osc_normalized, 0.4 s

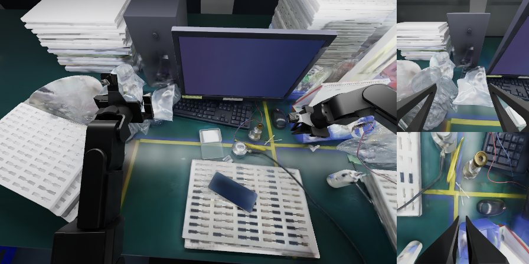R 508 -327 100, 13 24 -96, 99 0 14, 12. L 556 223 238, 94 -3 -33, -3 -100 0, 99. Base. Camera 219 24 606, 50 0 -87, -1 -100 -1

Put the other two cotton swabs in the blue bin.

[0.062, 0.176, -0.009, -0.205, 0.111, 0.602, 0.76, 0.000, 0.000, 0.000, 0.000, 0.000, 0.000, -0.98, 0.000, 0.000, 0.000]
